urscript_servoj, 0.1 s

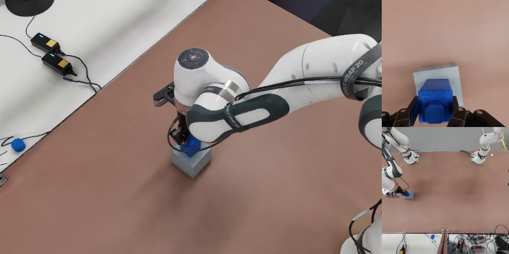R joints -16 16 23 -121 -7 137 19, 573 63 145, 0 0 -100, -12 -99 0, 47. Camera 175 534 1227, 33 -39 -86, -76 -64 0
servoj([-0.2873, 0.2777, 0.3954, -2.1099, -0.1298, 2.3879, 0.3277])
rq_move(118)

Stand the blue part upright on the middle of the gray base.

servoj([-0.2845, 0.2827, 0.3952, -2.1109, -0.1328, 2.3885, 0.3272])
rq_move(234)
